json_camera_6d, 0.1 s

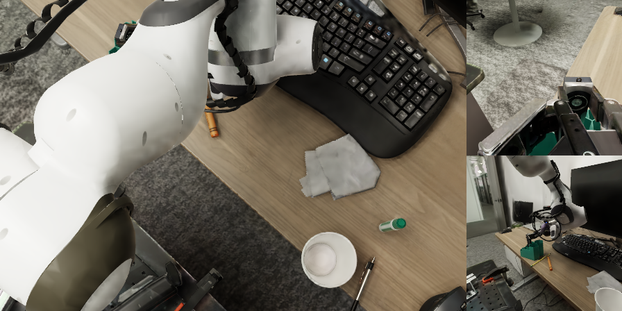R -179 -202 985, -87 -14 47, 27 -94 22, 28. Camera 1052, 0 -18 -98
{"arm": {"position": [-0.179, -0.202, 0.985], "rotation": [-0.407, -0.315, -0.857, 0.266, -0.939, 0.219], "gripper": 0.028}}

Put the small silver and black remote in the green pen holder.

{"arm": {"position": [-0.177, -0.201, 0.995], "rotation": [-0.412, -0.300, -0.860, 0.264, -0.943, 0.203], "gripper": 0.000}}
